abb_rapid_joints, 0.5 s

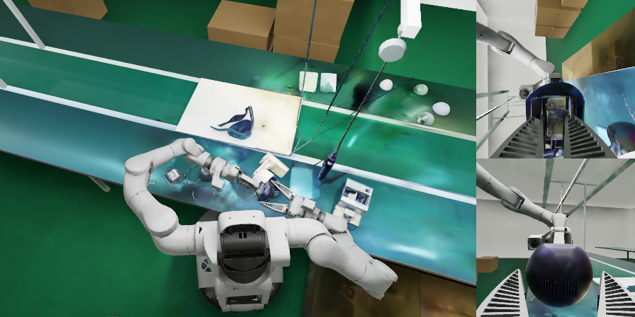R joints -122 -52 0 -101 51 49 54, 271 -141 211, 48 87 12, 87 -49 0, 105. L joints -5 41 105 -84 63 -59 46, 292 -98 221, -47 -86 -21, 10 18 -98, 26. Camera -195 17 1368, 49 -2 -87, -6 -100 -1
T_ROB_R: MoveAbsJ [-122.0,-52.3,-0.2,-100.7,50.6,49.2,54.3], vmax, fine, tool0;
T_ROB_R: g_MoveTo 104.5;
T_ROB_L: MoveAbsJ [-4.8,40.9,104.8,-83.9,63.1,-59.1,45.6], vmax, fine, tool0;
T_ROB_L: g_MoveTo 25.9;

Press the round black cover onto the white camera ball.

T_ROB_R: MoveAbsJ [-122.2,-52.3,-0.2,-101.0,50.4,49.2,54.1], vmax, fine, tool0;
T_ROB_R: g_MoveTo 89.2;
T_ROB_L: g_MoveTo 19.4;
